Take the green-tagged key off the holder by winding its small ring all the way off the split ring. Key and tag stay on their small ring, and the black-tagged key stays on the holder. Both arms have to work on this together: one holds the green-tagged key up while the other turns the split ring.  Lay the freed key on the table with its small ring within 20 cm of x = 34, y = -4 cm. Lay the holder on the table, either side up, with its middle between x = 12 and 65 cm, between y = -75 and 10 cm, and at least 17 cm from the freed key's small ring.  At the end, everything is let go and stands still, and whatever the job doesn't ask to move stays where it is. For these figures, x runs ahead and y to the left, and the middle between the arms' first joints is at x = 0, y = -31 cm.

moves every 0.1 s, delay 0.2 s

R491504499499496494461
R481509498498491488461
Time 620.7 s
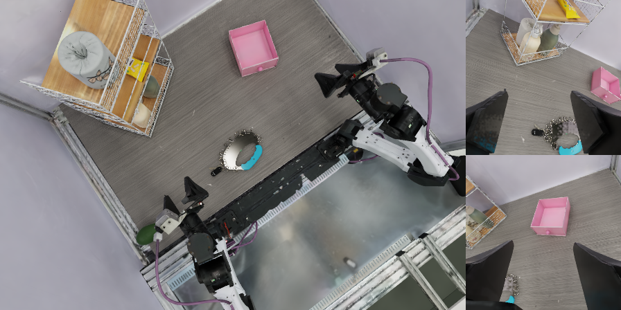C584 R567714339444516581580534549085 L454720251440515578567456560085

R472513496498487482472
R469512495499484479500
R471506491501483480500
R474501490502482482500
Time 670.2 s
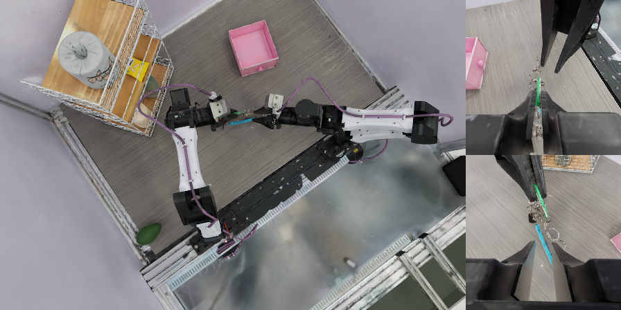C584 R514752312405528516517499599026 L501745313593526526528496404003

hold
hold
hold
hold
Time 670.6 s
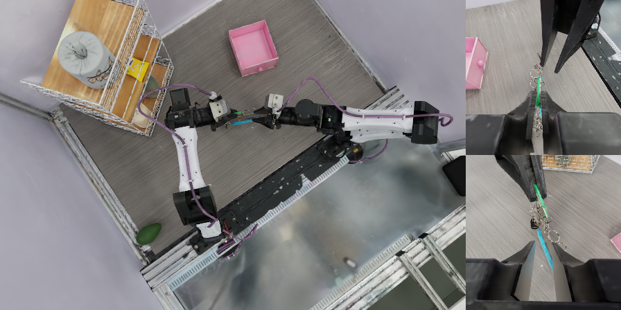C584 R514752312405528516517499599026 L501745313593526526528496404003

hold
hold
hold
hold
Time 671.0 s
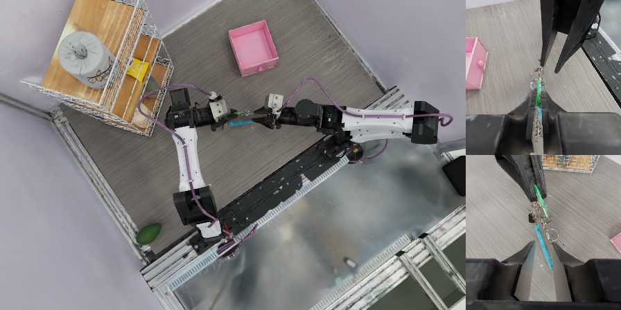C584 R514752312405528516517499599026 L501745313593526526528496404003

hold
hold
hold
hold
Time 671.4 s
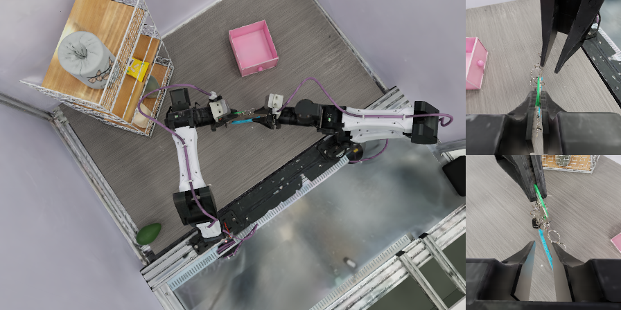C584 R514752312405528516517499599026 L501745313593526526528496404003

hold
hold
hold
hold
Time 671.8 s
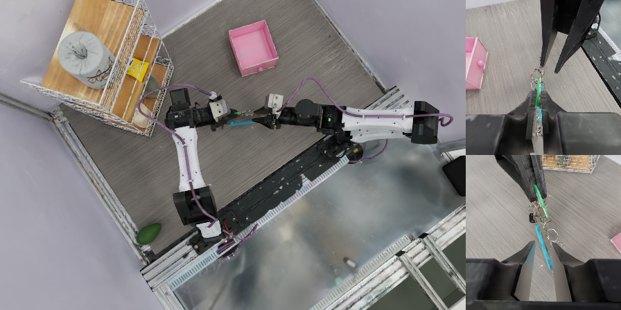C584 R514752312405528516517499599026 L501745313593526526528496404003

hold
hold
hold
hold
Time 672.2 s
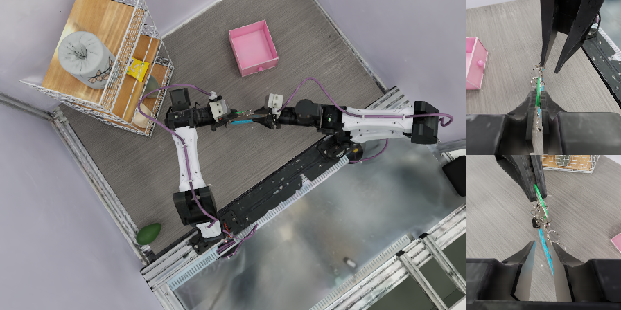C584 R514752312405528516517499599026 L501745313593526526528496404003

hold
hold
hold
hold
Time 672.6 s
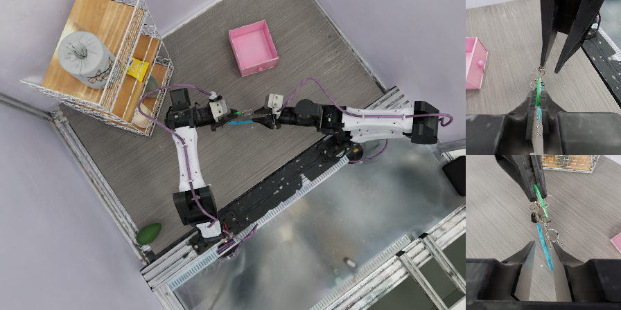C584 R514752312405528516517499599026 L501745313593526526528496404003

hold
hold
hold
R498501501501503506500
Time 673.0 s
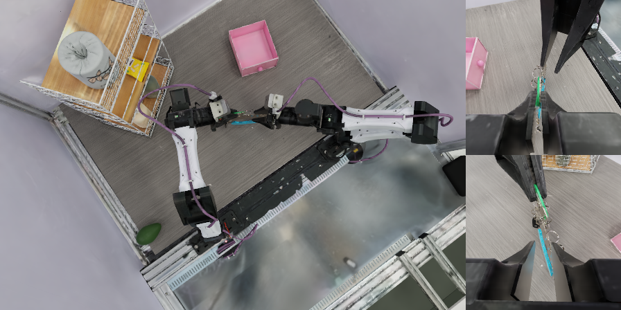C584 R514752312405528516517499599026 L501745313593526526528496404003

R495503502503506512500
R494506502504508516500
R497515504504510516500
R499511507503510513500
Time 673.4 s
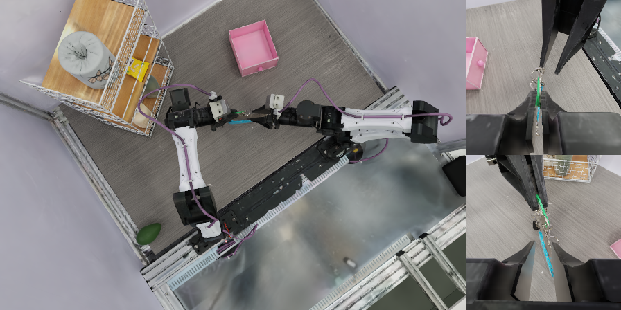C584 R512750311404521517517499598026 L501745313593526526528496404003

R499502509503511516500
R499497509504512519500
R501500507503510516500
R505503506502508510500
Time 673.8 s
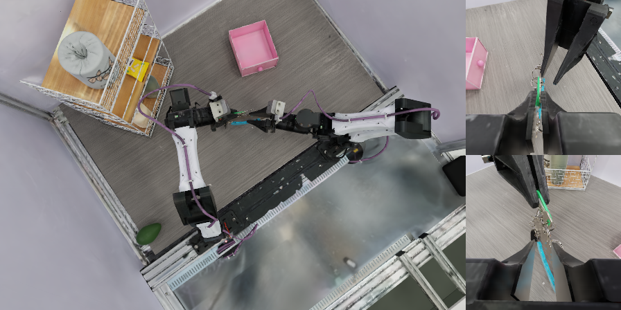C584 R510754311403508523523498597026 L501745313593526526528496404003

R508497507501506507500
R509498506501505504500
R509506504501504500500
R509511503501503498500
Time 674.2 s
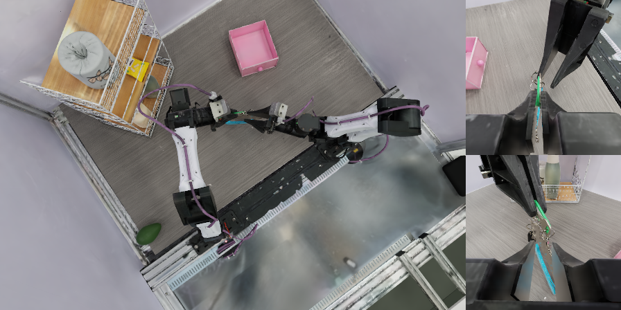C584 R508752312404496528529500596026 L501745313593526526528496404003

R508512502500502497500
R505508502
R502504501
hold
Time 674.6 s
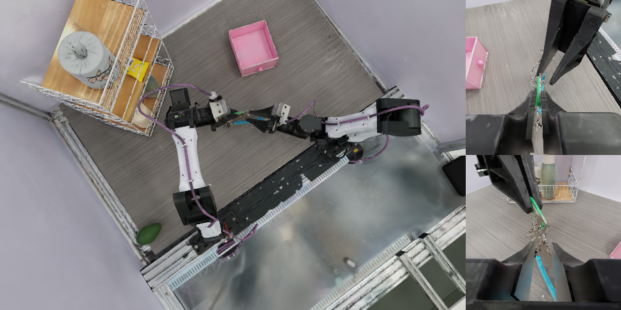C584 R510754313405496531531500595026 L501745313593526526528496404003

hold
hold
hold
hold
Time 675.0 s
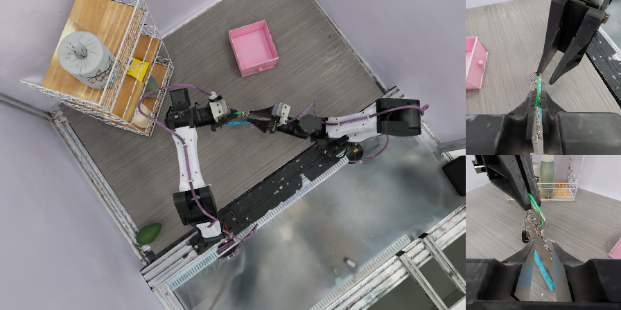C584 R511754313405497531531499595026 L501745313593526526528496404003

hold
hold
hold
hold
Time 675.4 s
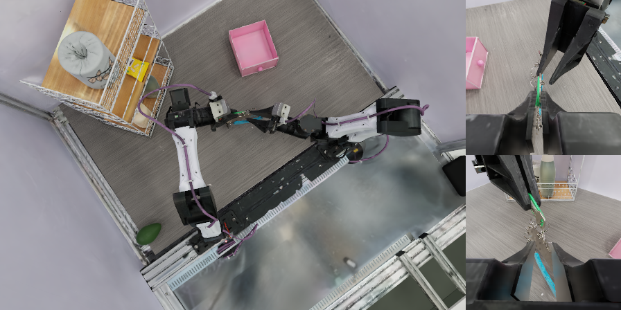C584 R511754313405497531531499595026 L501745313593526526528496404003

hold
hold
hold
hold
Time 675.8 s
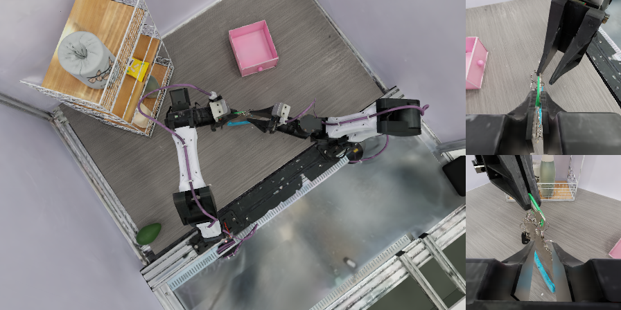C584 R511754313405497531531499595026 L501745313593526526528496404003

hold
hold
hold
hold
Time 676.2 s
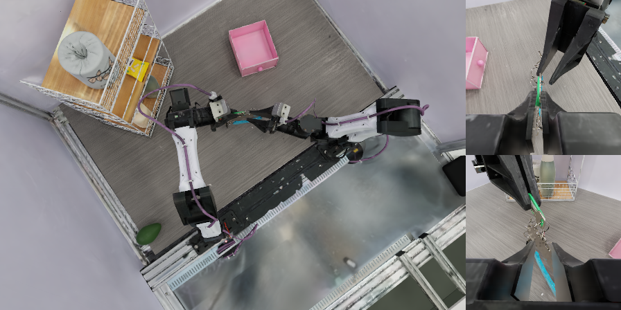C584 R511754313405497531531499595026 L501745313593526526528496404003

hold
hold
hold
hold
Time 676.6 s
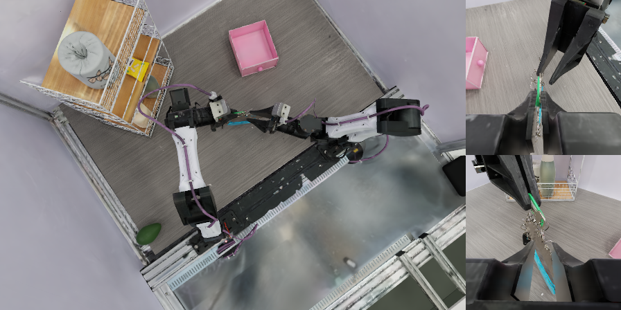C584 R511754313405497531531499595026 L501745313593526526528496404003

hold
hold
hold
hold
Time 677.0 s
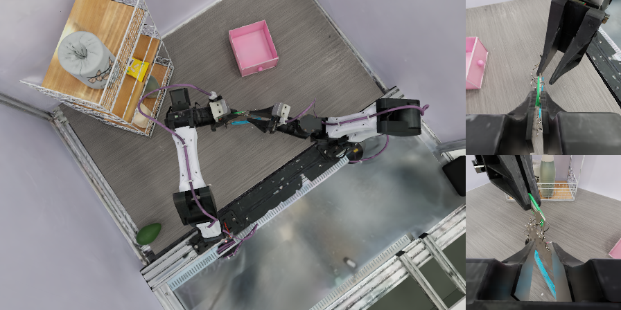C584 R511754313405497531531499595026 L501745313593526526528496404003

hold
hold
hold
hold
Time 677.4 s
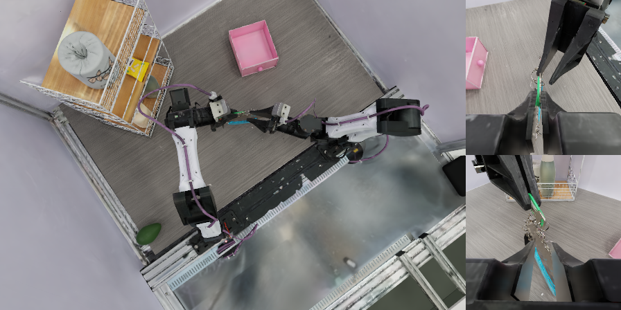C584 R511754313405497531531499595026 L501745313593526526528496404003

hold
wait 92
R497499500499500496500
R494499501498500493500
R493497501498500492500
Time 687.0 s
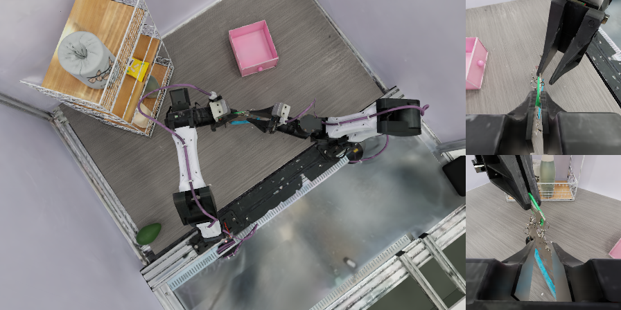C584 R511755313405497531531499595026 L501745313593526526528496404003

R489493502497500492491
R489494502497500490491
R491497502497500492477
R494497501498500495482
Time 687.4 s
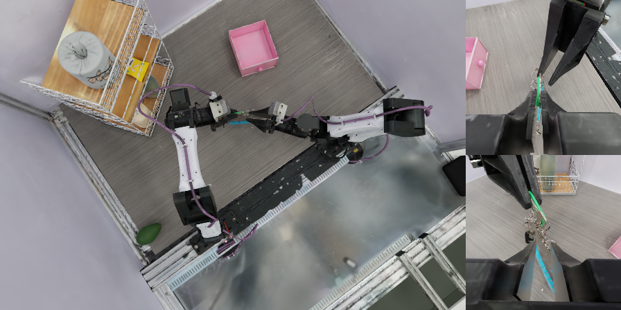C584 R510755313405505531531499595020 L501745313593526526528496404003

R496498500499500497490
R497498501
R497498501
R497498500
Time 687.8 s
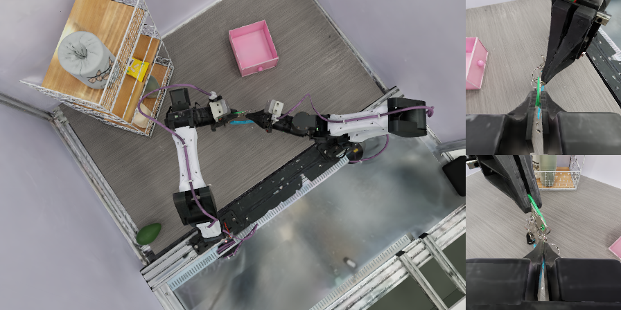C584 R508755313405509531531499595003 L501745313593526526528496404003

R497498501
R498498501
R498498500
R499498500
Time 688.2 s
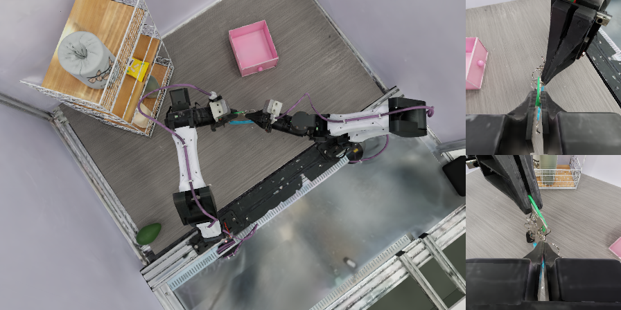C584 R508755313406511531531498595003 L501745313593526526528496404003

hold
hold
hold
hold
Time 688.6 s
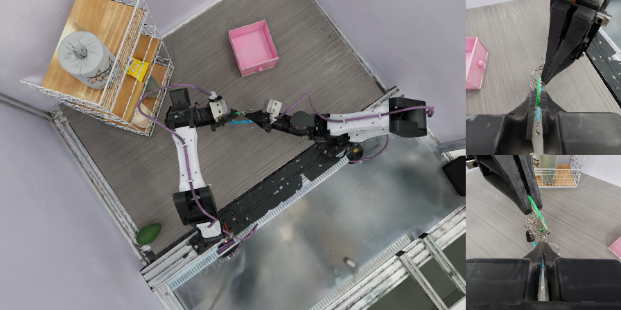C584 R508755313406512531531498595003 L501745313593526526528496404003

hold
hold
hold
hold
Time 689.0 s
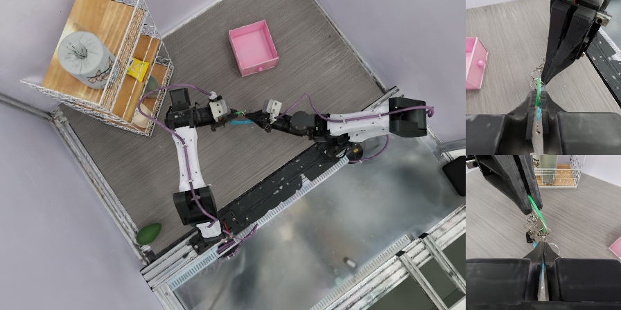C584 R508755313406512531531498595003 L501745313593526526528496404003

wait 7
R499499501500494501498 L500502499
R499499501500487501498 L501503498
R500499501500481501498 L501504496
R501499497501477501498 L502505494
R501500492501474500498 L503506492
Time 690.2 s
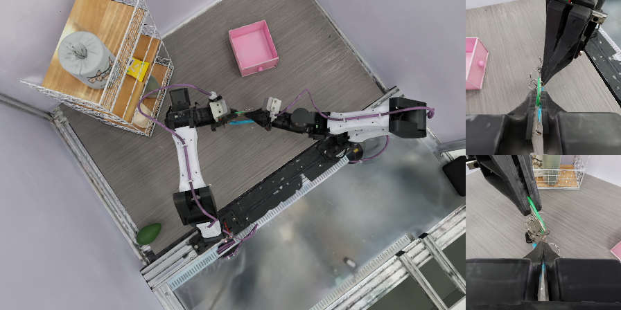C584 R507754315404512526526500596003 L501745314593526526528497404003

R501499490502473500498 L503505490
R501499489502473501498 L503503490
R500499489503473501498 L504503490
R499496491503479502498 L504502492
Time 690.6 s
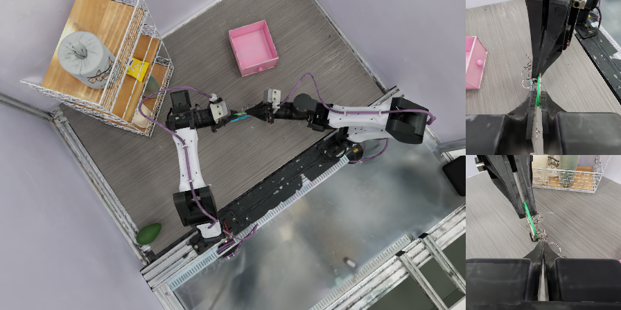C584 R508755316401512507507502600003 L501747313593525526528497404004

R499494492504486502498 L503501493
R499493493504492503498 L503500494
R499493495504496503498 L503500495
R499493498503497503498 L502501495
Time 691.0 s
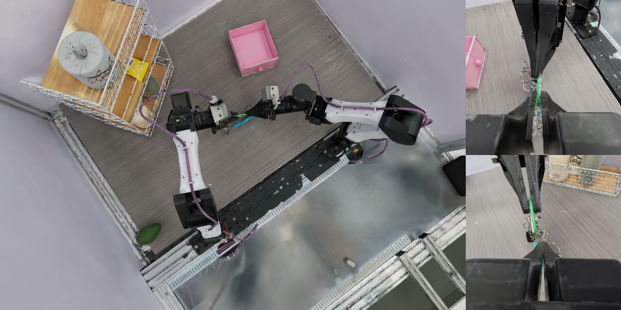C584 R508756315401513490490503599003 L502747312593525527528498404004

R499493499503498503498 L502502495
R499493500503499503498 L502502496
R499493501502500502498 L502502497
R499494502 L501502498
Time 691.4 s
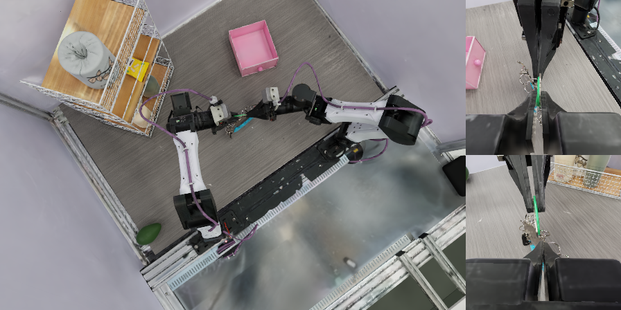C584 R508756314402513487487502599003 L502747311593525527528497404004

R499495501 L501502499
R500497501 L500502500
hold
hold
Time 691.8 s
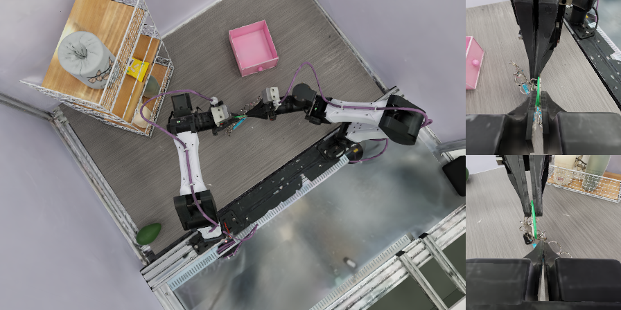C584 R508755314402512486486501599003 L502747310593525526528497404004

hold
hold
hold
hold
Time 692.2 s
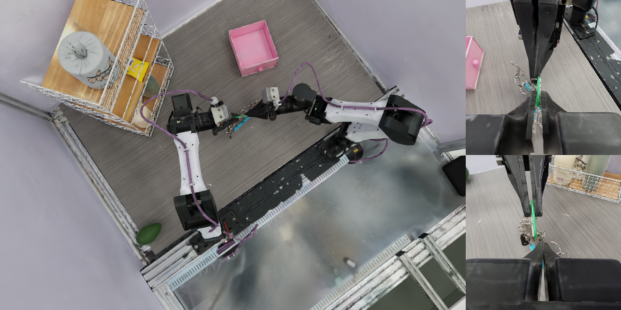C584 R508755314402512486486501599003 L502747310593525526528497404004

hold
hold
hold
hold
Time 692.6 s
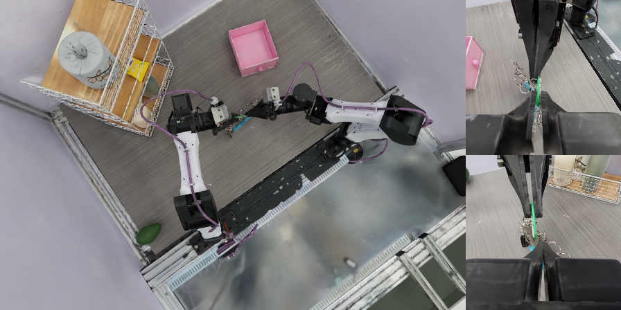C584 R508754314402511486486500599003 L502747310593525526528496404004

hold
hold
hold
hold
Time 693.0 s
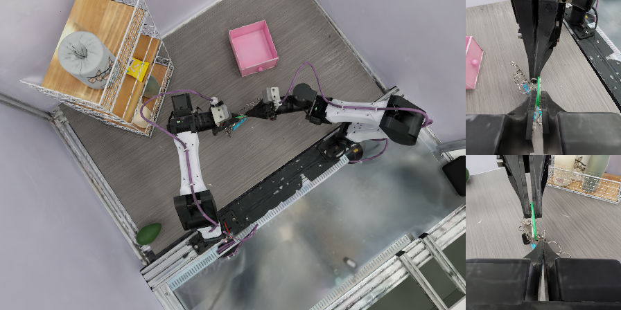C584 R508754314402511486486500599003 L502747310593525526528496404004

hold
hold
hold
hold
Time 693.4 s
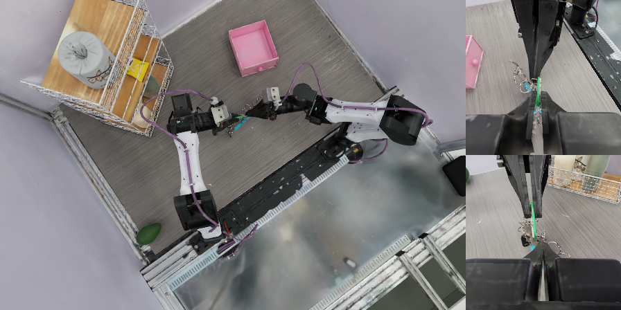C584 R508754314402511486486500599003 L502747310593525526528496404004

hold
hold
hold
hold
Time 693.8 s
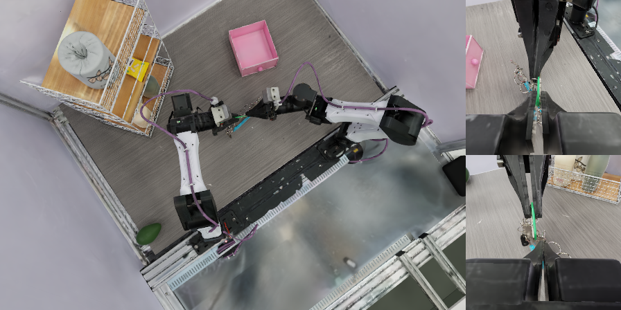C584 R508754314402511486486500599003 L502747310593525526528496404003

hold
hold
hold
hold
hold
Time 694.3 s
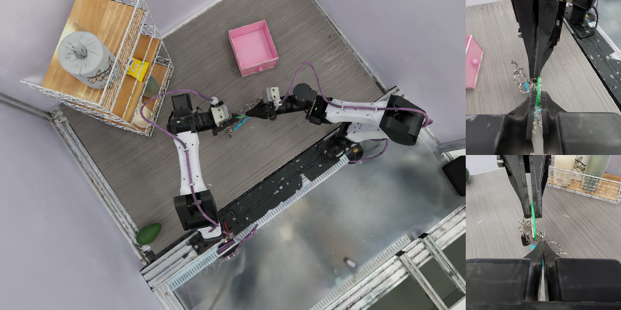C584 R508754314402511486486500599003 L502747310593525526528496404003

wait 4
L499501500
L499503498
L498503496
L497503495
L496503493
L495503492
L494503491
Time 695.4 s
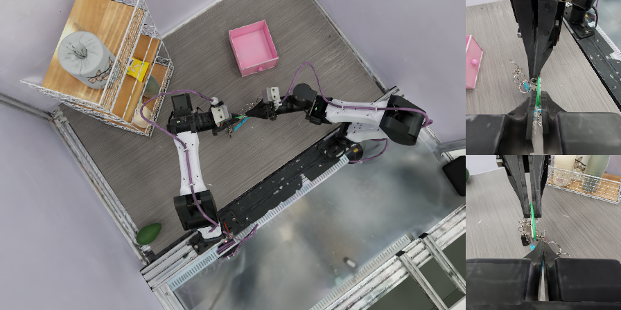C584 R508754314402511486486500599003 L502747310593526526528496404003

L494503490
L493503490
L493504491
L493504492
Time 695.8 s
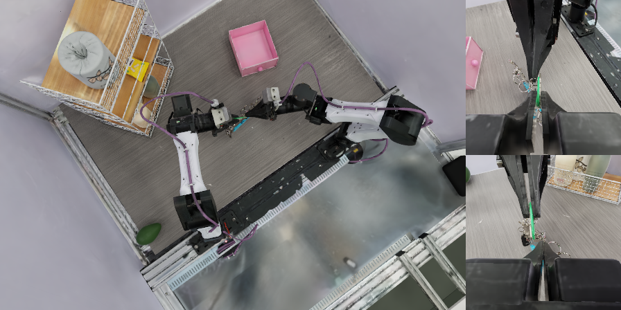C584 R508754313402511486486500599003 L502748309593526526527499404004

L494505492497499499497
L494506493497499499497
L494506493497499498497
L494507493496499498497
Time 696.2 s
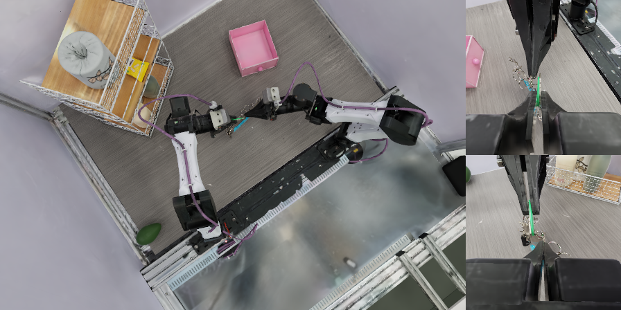C584 R508754313402511485485500599003 L501748308593526526527500404004

L494509492496499498497
L495510493495499498497
L496511493495499498497
L497510493494499497497
